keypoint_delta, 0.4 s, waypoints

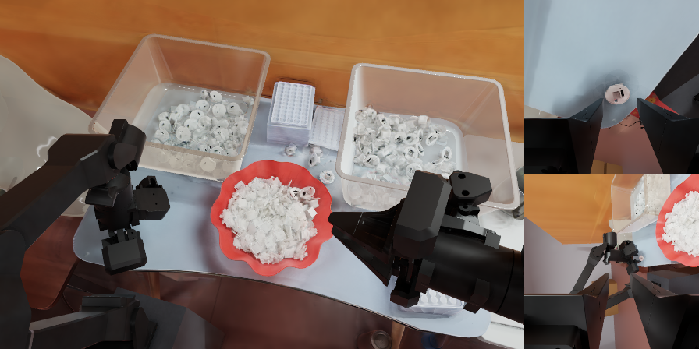R 83 333 124, -84 31 46, 28 95 -13, 24. L -270 588 203, -25 96 -11, 38 -1 -93, 39. Camera 636, 0 87 49, 100 1 0

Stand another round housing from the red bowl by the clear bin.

R500500500499496501501505499 L560417457544519586524485580
